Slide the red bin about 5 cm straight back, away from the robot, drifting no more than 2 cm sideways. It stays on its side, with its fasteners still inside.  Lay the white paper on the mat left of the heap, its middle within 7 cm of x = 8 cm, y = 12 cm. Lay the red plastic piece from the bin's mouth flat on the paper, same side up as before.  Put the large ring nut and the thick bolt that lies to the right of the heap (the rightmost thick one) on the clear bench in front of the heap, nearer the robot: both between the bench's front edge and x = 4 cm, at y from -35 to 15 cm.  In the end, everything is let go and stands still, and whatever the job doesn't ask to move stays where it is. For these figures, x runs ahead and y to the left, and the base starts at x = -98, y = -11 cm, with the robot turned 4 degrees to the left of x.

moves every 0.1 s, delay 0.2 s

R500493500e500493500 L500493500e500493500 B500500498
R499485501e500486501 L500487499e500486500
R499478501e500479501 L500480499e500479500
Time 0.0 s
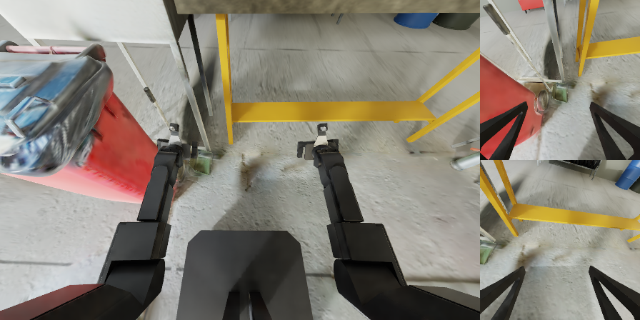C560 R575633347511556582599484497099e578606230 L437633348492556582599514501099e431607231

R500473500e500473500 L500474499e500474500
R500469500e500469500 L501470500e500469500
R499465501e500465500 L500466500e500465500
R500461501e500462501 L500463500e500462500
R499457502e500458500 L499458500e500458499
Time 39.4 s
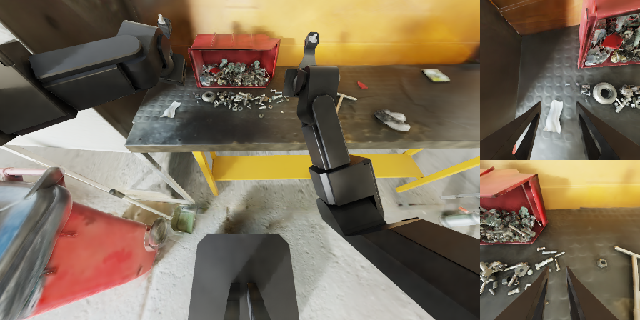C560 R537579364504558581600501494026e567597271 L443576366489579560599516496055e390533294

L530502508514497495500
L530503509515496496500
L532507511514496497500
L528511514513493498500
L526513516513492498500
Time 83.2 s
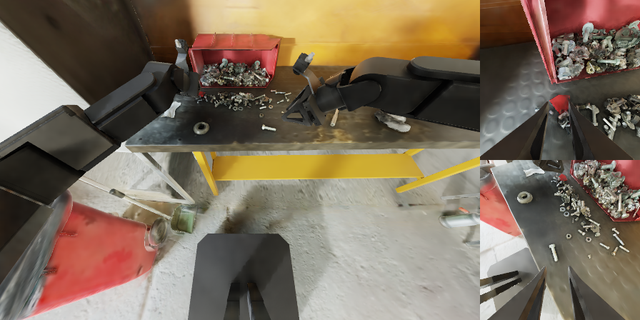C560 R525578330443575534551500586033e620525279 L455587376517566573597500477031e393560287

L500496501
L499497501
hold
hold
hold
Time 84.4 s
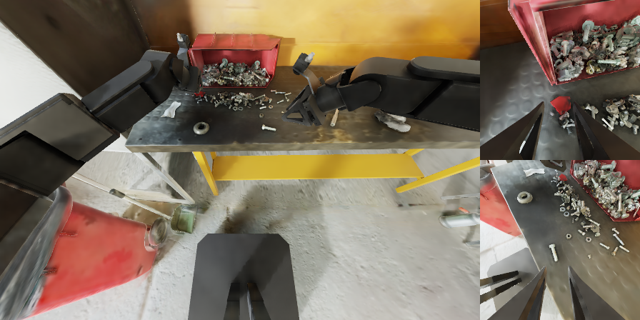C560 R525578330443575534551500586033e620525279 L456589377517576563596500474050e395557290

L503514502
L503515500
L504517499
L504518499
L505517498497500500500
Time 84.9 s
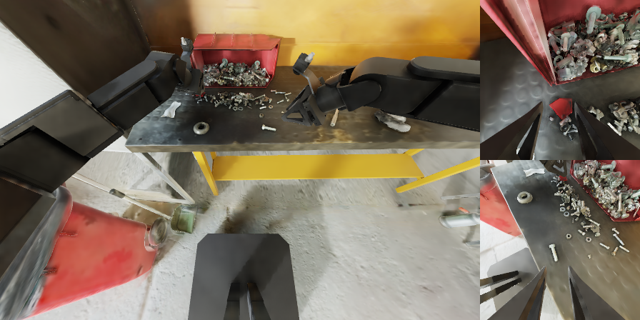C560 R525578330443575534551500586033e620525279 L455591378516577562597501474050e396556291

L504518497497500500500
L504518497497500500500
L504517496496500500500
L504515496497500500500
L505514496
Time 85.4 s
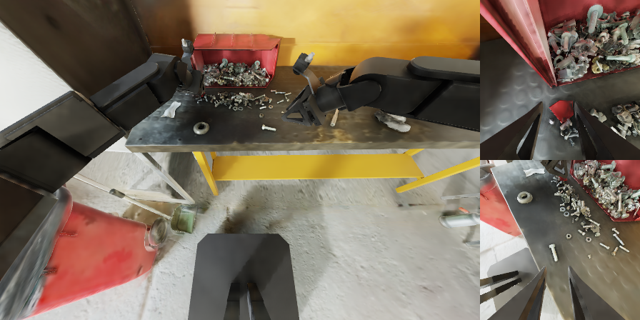C560 R525578330443575534551500586033e620525279 L455592379516577562597501474050e397557291

L504514496497500500500
L505514496497500500500
L503510497
L502506498
L502506498
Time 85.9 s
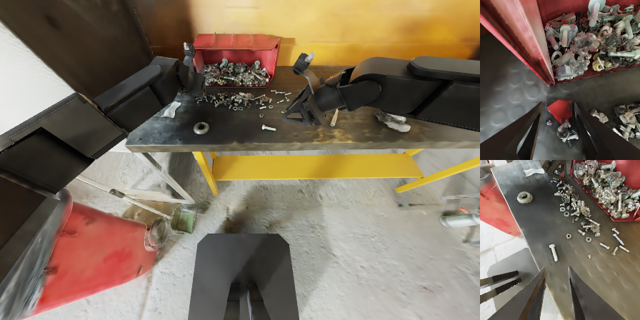C560 R525578330443575534551500586033e620525279 L456594378516577561597501474050e397558292

L502506498
L502505498
L501504497
L501504498
L501504498
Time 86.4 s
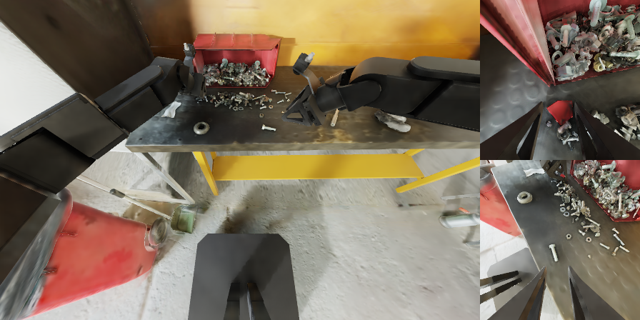C560 R525578330443575534551500586033e620525279 L456595379516577561597500474050e398558292

L501504498
L501504498
L501504498
L501504498
L501504498
L501504498
L501504498
L500504496
L500503494
L500503494499500500495
L500504494499501500495
L499504495499501500492
L498503495498500500492
L498503495498500501492
L498503495498500501493
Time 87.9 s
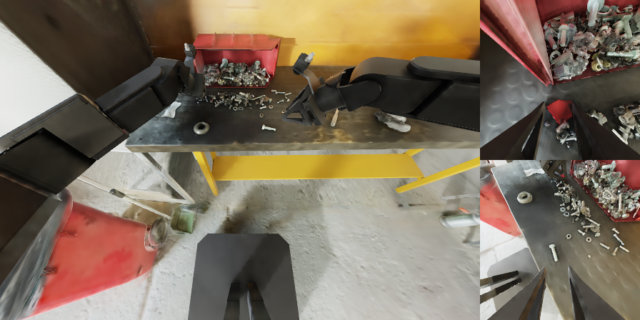C560 R525578330443575534551500586033e620525279 L457595378516577562597500475041e398558292

L498503496499500501495
L499503496499501501495
L499499497500501500506
L498494499502500500500
L498490501504500499500
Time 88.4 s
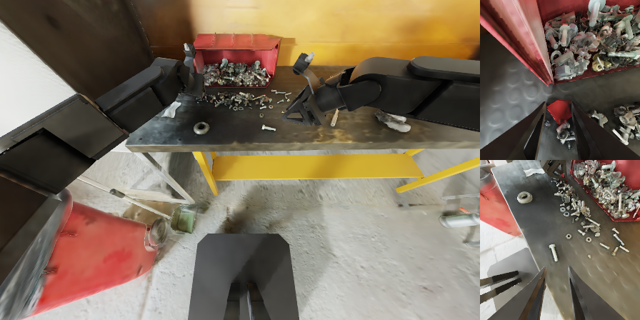C560 R525578330443575534551500586033e620525279 L457595378516577562597500475040e397558291

L496487502505500499500
L492479497505499499500
L490472493505498499500
L489468494505498500500
L488466498506498500500
L491470502506499499500
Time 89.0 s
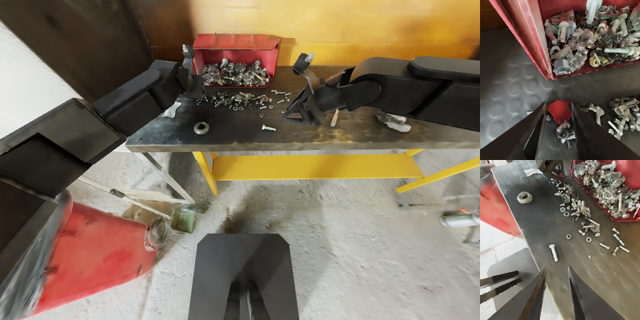C560 R525578330443575534551500586033e620525279 L456593375516576563597499476040e396559290

L492473504506499500500
L492478505505499500500
L493479505505500500500
L492479505505499500500
L491479505504499500500
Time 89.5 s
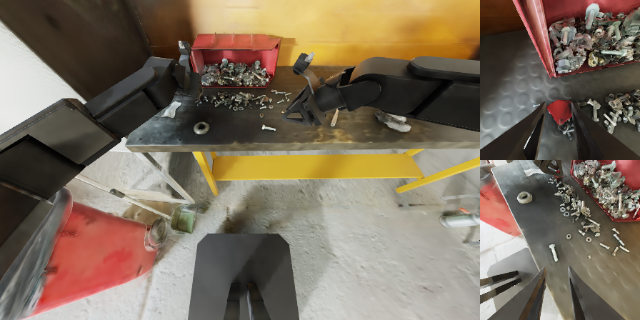C560 R525578330443575534551500586033e620525279 L455591374516575564597499476040e394558289

L494483505504499500500
L497487505503499500500
L500490503
L500493502
L499496501
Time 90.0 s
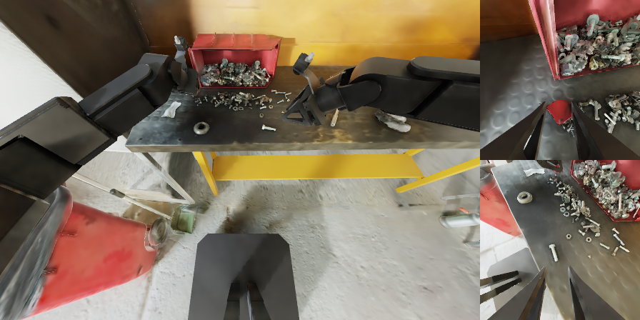C560 R525578330443575534551500586033e620525279 L454587375515574566597500477040e393557288

hold
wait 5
L493500493500497500500
L486501486500494500500
L480504476500493499500
L479510470499492499500
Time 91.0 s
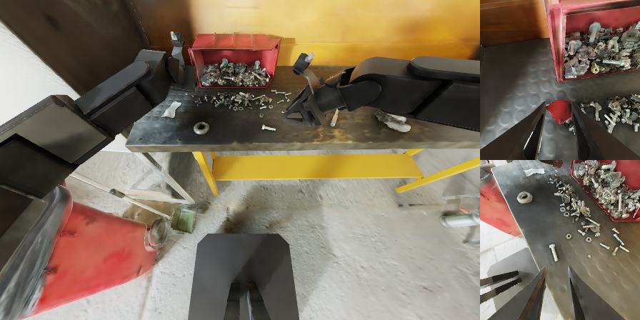C560 R525578330443575534551500586033e620525279 L450584374511572569599501483040e391557287

L486511475498495500500
L490508479499495500500
L488507480500493500500
L488511478498495500500
L492510483498497500500
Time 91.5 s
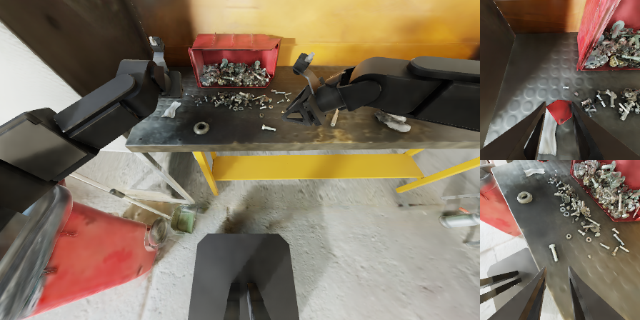C560 R525578330443575534551500586033e620525279 L439585364501570571600500498040e385558280

L496511489
L497514490
L495517490
L496514491
L499513493e500509492
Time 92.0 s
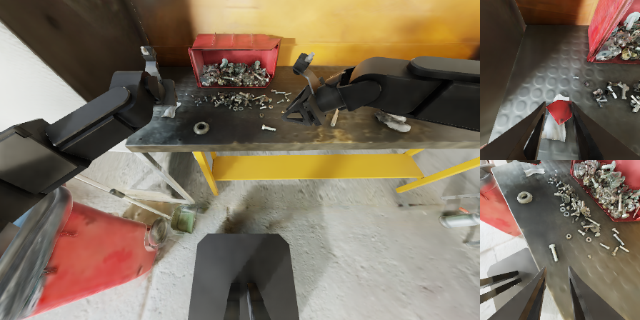C560 R525578330443575534551500586033e620525279 L435588360498570571600501502040e383559276

L500514494e501510493
L500516494
L501516495
L501513496
L501511496
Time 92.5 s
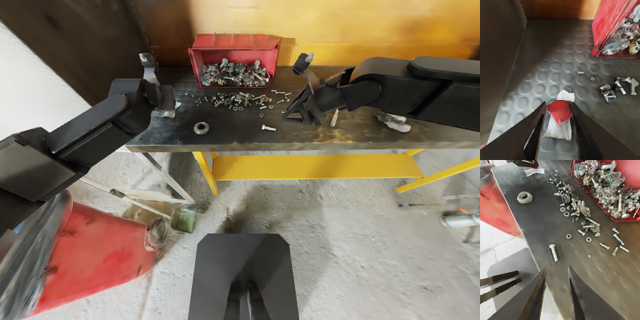C560 R525578330443575534551500586033e620525279 L434591359499570571600501501040e382561273

L502509497
L502510497
L501510497
L502509497
L501507498
L501504499
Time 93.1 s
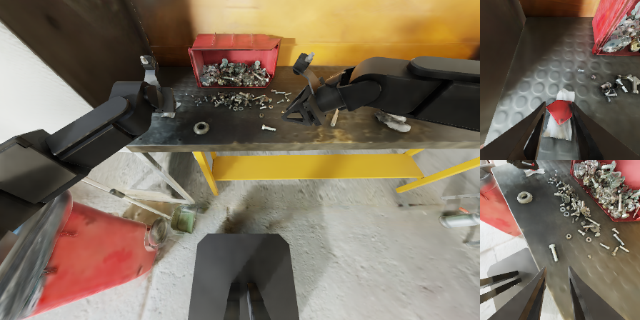C560 R525578330443575534551500586033e620525279 L434592358499571571600501501040e382562273

L501504499
L501503500
L501502500
hold
hold
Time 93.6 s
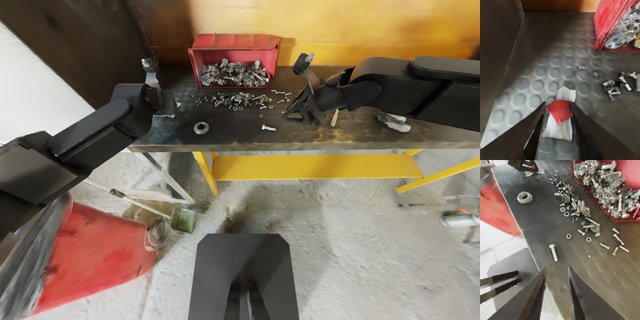C560 R525578330443575534551500586033e620525279 L434593358499572570600501501040e382562273

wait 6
L500499500500499500518
L500499500500499500518
L501499500501500500512
hold
hold
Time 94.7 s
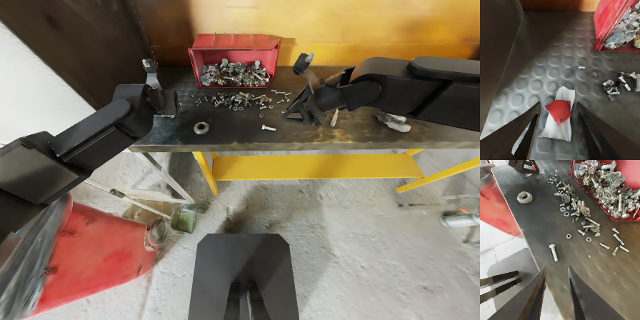C560 R525578330443575534551500586033e620525279 L434593358499572570600500501057e382563273

L499497500
L500497501
L500488500
L500480499
L502467492505500500500
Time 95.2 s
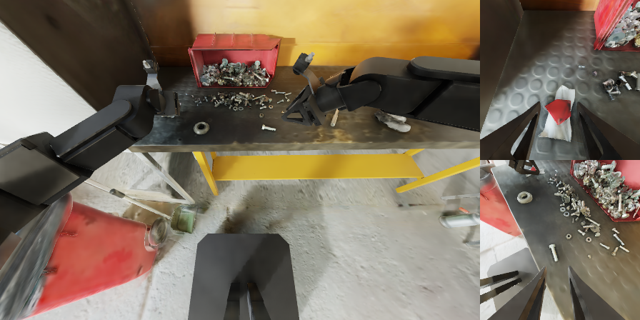C560 R525578330443575534551500586033e620525279 L434594357499573569600500502057e382562272

L504455486509500501500
L506460479509501501500
L509467478510501500500
L508478480508501500500
L507486484505502501500
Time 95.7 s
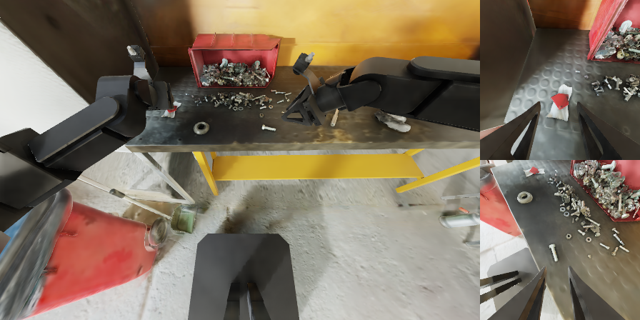C560 R525578330443575534551500586033e620525279 L434579351495564577600500506057e380560272

L503495490
L501499494
L499500496
L499500496
L500500497
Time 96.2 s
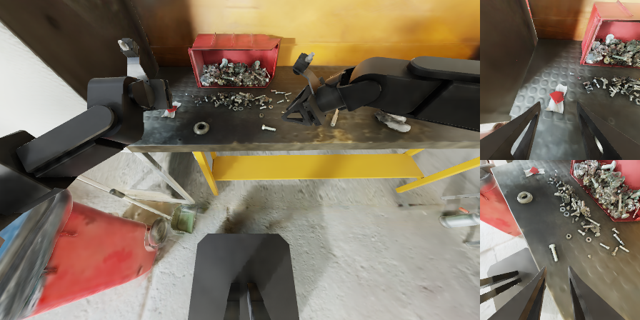C560 R525578330443575534551500586033e620525279 L436576348496560580600500505057e379559271

hold
hold
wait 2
L508504504500501500495
L516508508501502500495
L526514514501503499492
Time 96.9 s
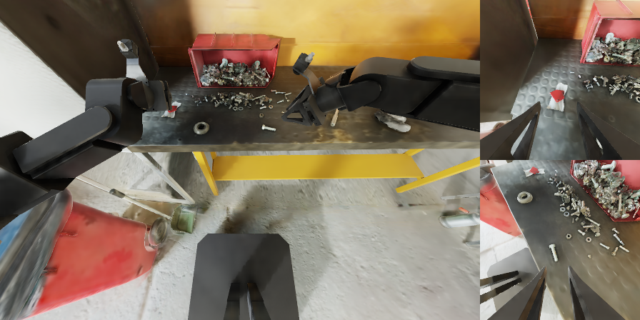C560 R525578330443575534551500586033e620525279 L436576347496561580600500505057e379559271

L531519518500503499492
L524518516500502500492
L521518515500502500492
L518517515501501500492
L518518513500501500492
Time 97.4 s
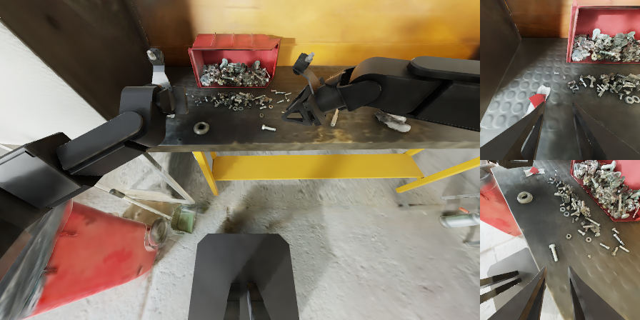C560 R525578330443575534551500586033e620525279 L449582352502558581600500498040e387565277

L512514509499501500492
L506512509499500500492
L505513508499499500492
L506514507499499499492
L506512506499499499492
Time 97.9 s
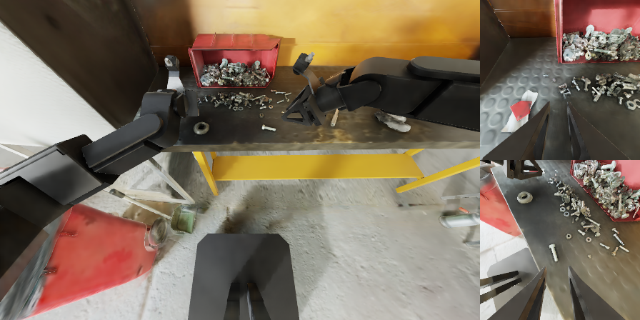C560 R525578330443575534551500586033e620525279 L454588356503557582600500496024e391569279

L503509504498499500492
L503507505499499500493
L504507506500500500495e507508499
L505510506
L502510505
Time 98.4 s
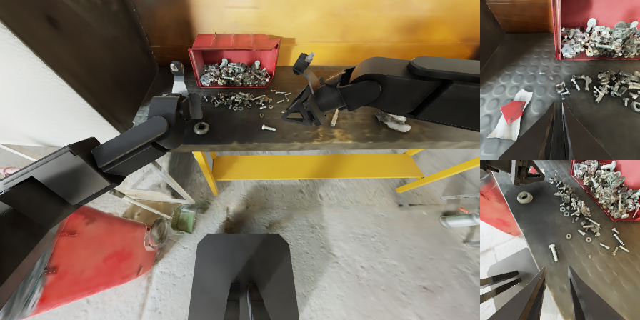C560 R525578330443575534551500586033e620525279 L455591357503558582600501496010e393570279

L500505505
L500501505
L502501504
L502501504
L501501504
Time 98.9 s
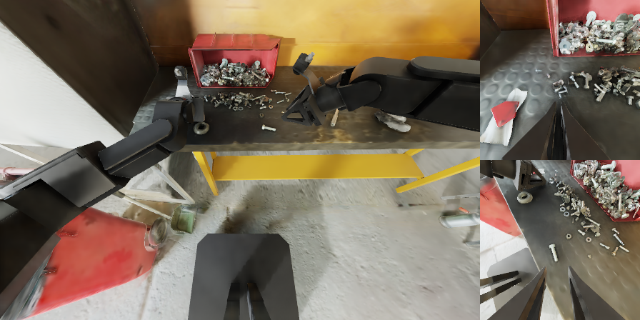C560 R525578330443575534551500586033e620525279 L456593357503558581600501495008e394573278

L501501504
L500500503
hold
hold
hold
hold
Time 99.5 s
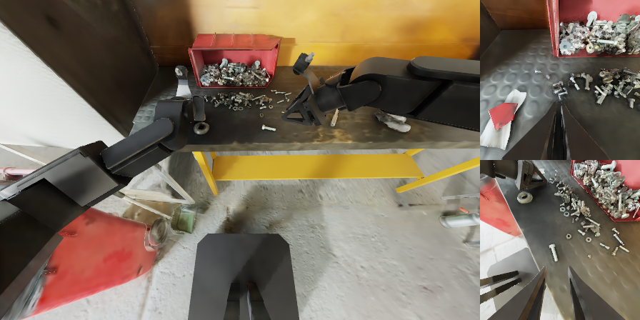C560 R525578330443575534551500586033e620525279 L456594358503558581600501496008e395573279

L501500507
L501500513
L499499516
L497499516
L496500515
L496499515
L497500513
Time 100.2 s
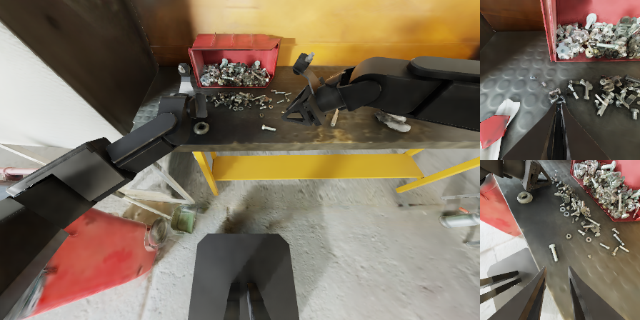C560 R525578330443575534551500586033e620525279 L457594364504558582600500495008e397573280

L496499511
L496500508
L497500507
L497494499
L496488491
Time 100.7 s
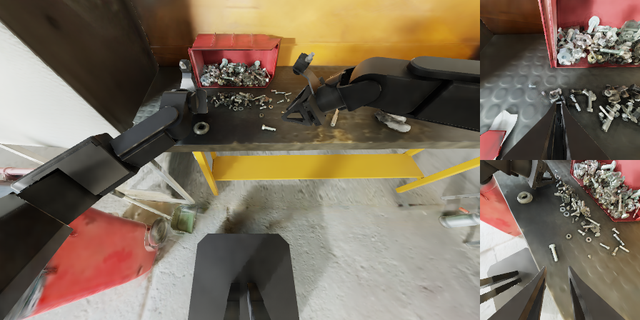C560 R525578330443575534551500586033e620525279 L457594367504558582600500495008e398572282

L498473482500500500518
L499460476502501501518
L502453478504503501527
L504454480504504500518e489484502
L502466484503502500516e492489501
